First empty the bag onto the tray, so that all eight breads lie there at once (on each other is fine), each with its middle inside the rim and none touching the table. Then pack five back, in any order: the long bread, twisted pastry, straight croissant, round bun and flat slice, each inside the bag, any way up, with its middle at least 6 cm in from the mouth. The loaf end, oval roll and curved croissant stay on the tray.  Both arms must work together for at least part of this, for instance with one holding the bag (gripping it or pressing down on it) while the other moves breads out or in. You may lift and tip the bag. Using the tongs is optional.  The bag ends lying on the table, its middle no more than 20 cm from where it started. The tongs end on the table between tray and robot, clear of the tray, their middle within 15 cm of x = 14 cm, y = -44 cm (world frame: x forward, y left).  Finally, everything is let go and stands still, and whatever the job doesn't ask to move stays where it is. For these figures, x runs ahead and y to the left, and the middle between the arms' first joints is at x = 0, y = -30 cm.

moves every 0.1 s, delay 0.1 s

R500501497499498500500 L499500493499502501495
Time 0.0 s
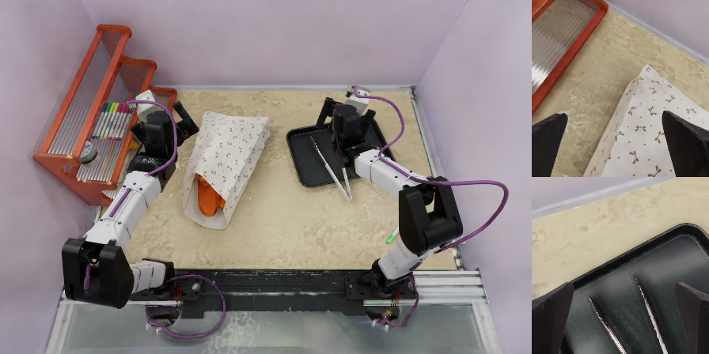C562 R561700410521533592596511474093 L437686393477537590588468535093

R501502494497497499500 L497501487499504502495
R502503488494494499500 L494501473498508504480
R504500483492491498500 L490499462497511506484
R505496481493491498500 L488497461497512507489
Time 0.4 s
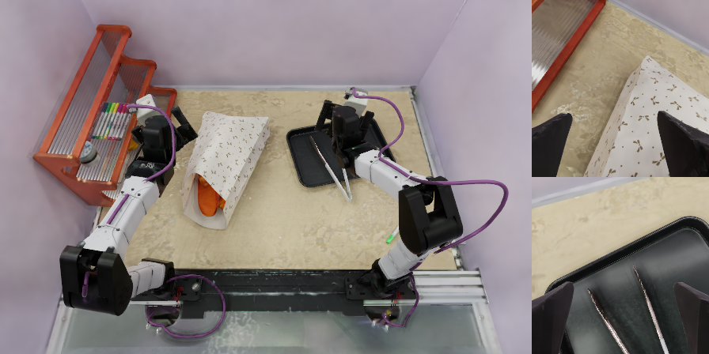C562 R560704408517539591597509478093 L436687387482539590590469531073

R505492479493490497494 L489499459497514508482
R503493477492488497494 L491505458495515508482
R503497476490487497495 L492511455493516509487
R504500473489487496500 L495511454493518509485
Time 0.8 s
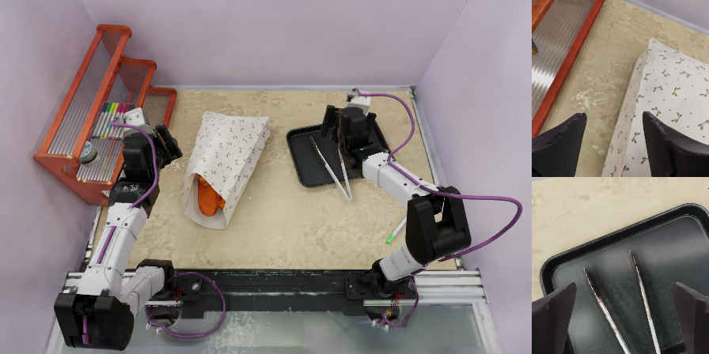C562 R561703402509546588599506487087 L431685374489538592594475521056

R503500471488486496500 L498512453493519510486
R501501471489487496500 L501514455493519509490
R501501469489486496500 L505517455494520510500
R501500468489486497500 L507518454494521510500
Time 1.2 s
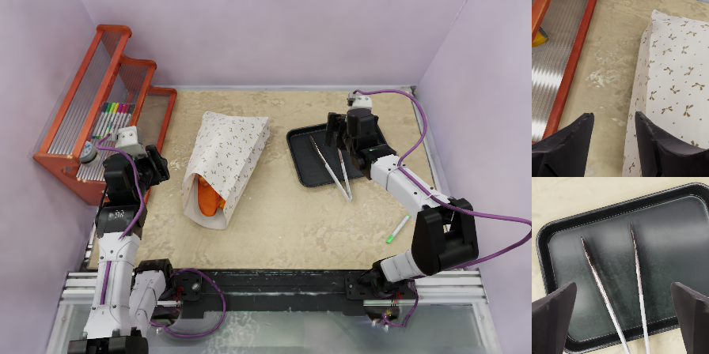C562 R561704395500556583600503498087 L430685360499539592598483508042

R502500469489487497500 L508519458494520509500
R503501465489486497500 L511520458495521509500
R504502461490484496500 L515520457495522509500
R505501463491485496500 L516520460496521508500
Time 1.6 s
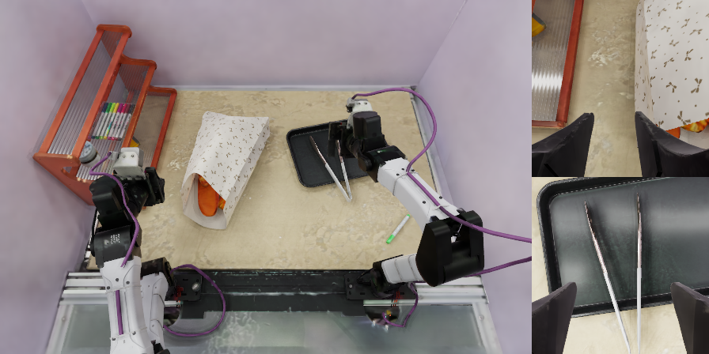C562 R562705386491565576599501510087 L430689347508542591600493494042

R504500473494489497500 L521523462495522508500
R502499485497493498500 L525528465494522507500
R501500493499496499500 L527530468494521507500
R502499496 L525528474495518506500
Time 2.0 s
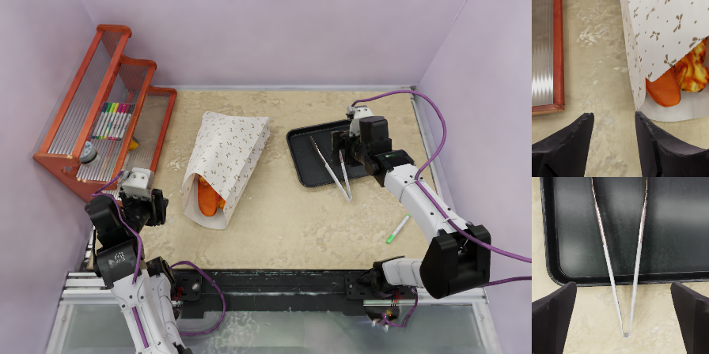C562 R563706379487569571598500518087 L435696337519546587598501478042

R502496498 L521525480495514505500
R502495498 L518522485495511503500
R502494499 L514518489496508503500
R502495499 L506515492497504503500
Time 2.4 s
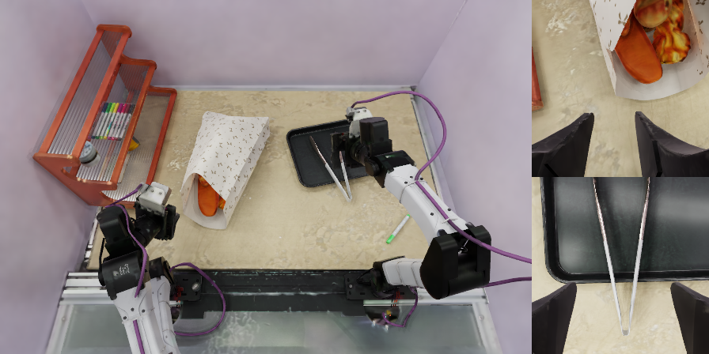C562 R563705379486569571598500519087 L441702332530550582593504464042

R501498500 L503512494497501503500
L502510495497500502500
L502510496497500502500
L502510496497499502500
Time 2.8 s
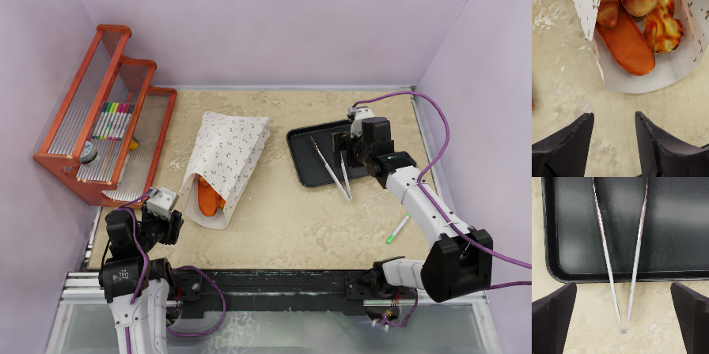C562 R563705379486568572598500519087 L443705330532552579591506459042

L500509496497498501500
L499506498
L496503500499496500500
L496503501499496500500
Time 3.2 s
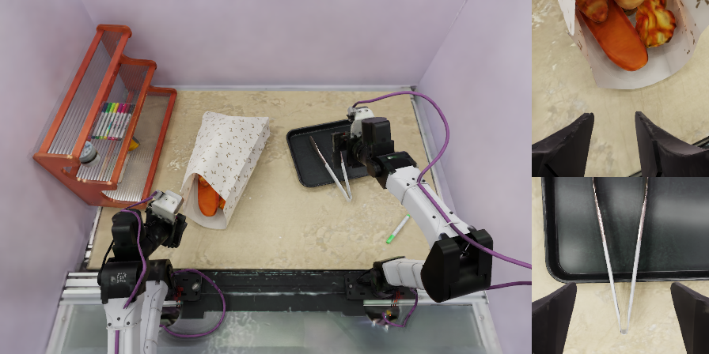C562 R563705379486568572598500519087 L444707329533554578590506458042

L497502500
L498502500
hold
hold
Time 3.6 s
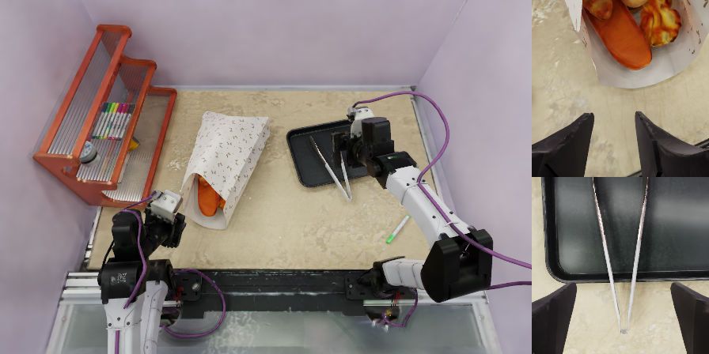C562 R563705379486568572598500519087 L443707329531554578591506460042

hold
hold
hold
hold
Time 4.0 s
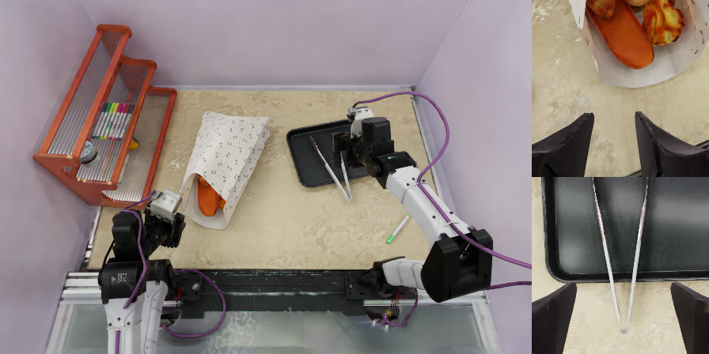C562 R563705379486568572598500519087 L443707329530554579592506461042

R500505500497500500500 L501500503501500500500
R500509500495500499500 L501501505502499500500
R500521499489499498500 L500504512504496499500
R500528498485499497500 L498504519507493499500
R501533497481499496500 L497505527509489498500
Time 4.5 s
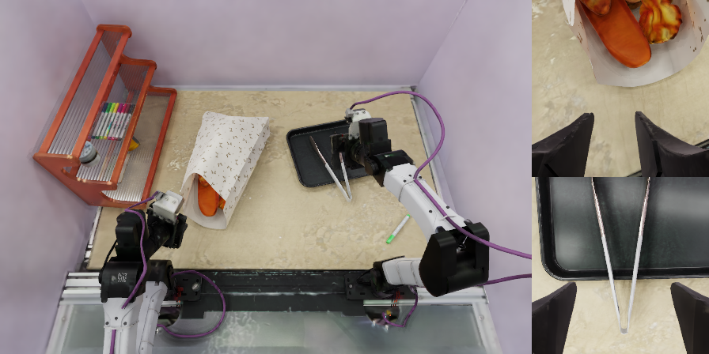C562 R563712378487575565598500520087 L444711330531555578592505460042

R501533498480499496500 L496503533512487497500
R501530499482499496500 L496500536513486497500
R502530499483499496500 L494497537514485497500
R502527498486499497500 L495493536515485497495
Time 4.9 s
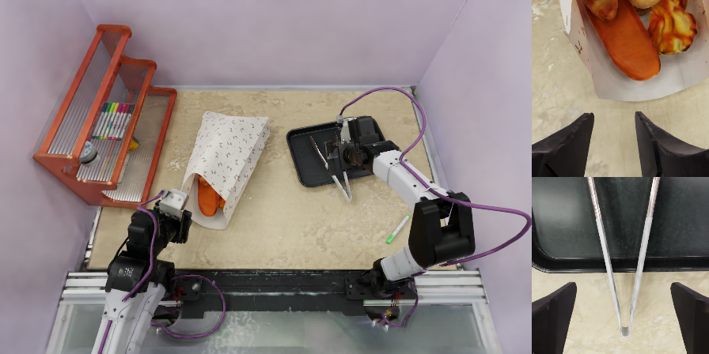C562 R563725376491588547598499520087 L445716336525550583595505468042

R502525500489499498500 L496494535514487497495
R501521501494499499500 L497495533512487498493
R501518503497499500500 L496495533512487498500
R500517505 L497494532513488498495
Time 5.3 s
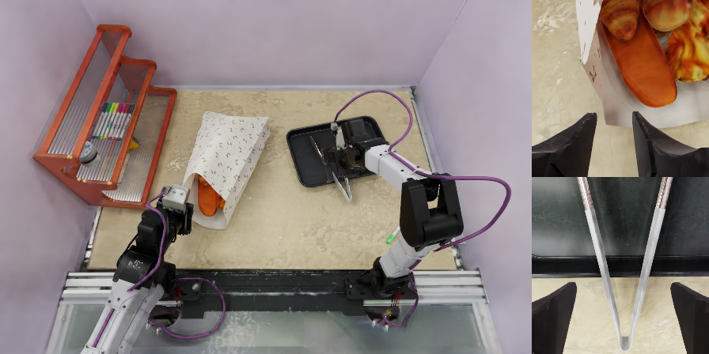C562 R564734375493593537598500521087 L445719344517545588597506478035

R500520505 L498494532513488497500
R501516503501499500460 L497489525512490497466
R501511503501499500460 L498484519511493497468
R501511499499499500460 L498482513510495497480
